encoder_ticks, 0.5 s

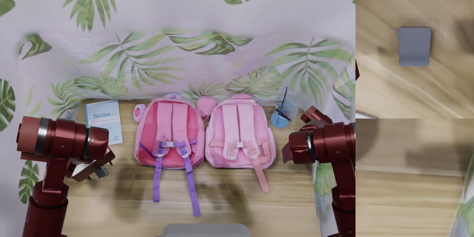R joints 43 109 63 104 -127 -41 130, 381 -412 90, 1 -2 -100, 3 -100 2, 92. L joints 138 -106 -68 -118 -71 -29 31, 353 365 44, 1 1 -100, -61 79 0, 92. Camera 55 45 1228, 40 1 -92, 0 -100 -1
2535,3286,2759,3235,601,1581,3529,92,3623,841,1277,701,1242,1723,2406,92

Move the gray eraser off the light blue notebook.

2535,3286,2759,3235,601,1581,3529,92,3646,904,1229,708,1243,1801,2429,63
